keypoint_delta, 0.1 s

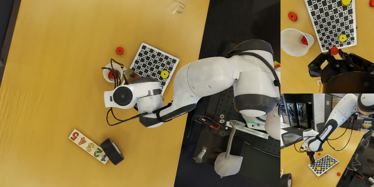R -52 1395 77, 3 100 3, 75 0 -66, 36. Camera 1473, 0 100 7, 100 0 0

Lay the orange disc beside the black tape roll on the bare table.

R518497534501500486485500502
